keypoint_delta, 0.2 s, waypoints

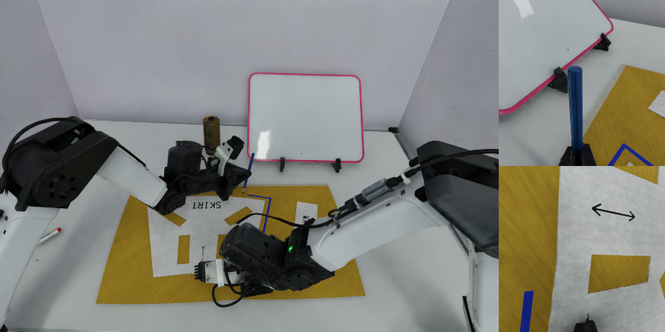R 2 604 383, -36 75 55, -10 -62 78, 0. L 10 546 611, 82 24 53, 54 -1 -84, 6. Camera 620, 2 65 76, 100 -4 0

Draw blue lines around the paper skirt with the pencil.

R503504498503503497502504497 L452510495492530494499531484
